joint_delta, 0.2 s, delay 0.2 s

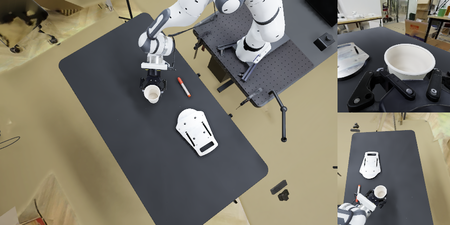R joints -36 40 13 -111 88 120 31, 659 -69 108, 60 74 -32, 78 -63 -1, 81. Camera 802 303 1284, -14 -20 -97, -82 57 0

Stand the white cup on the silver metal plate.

R526476524444512510464499
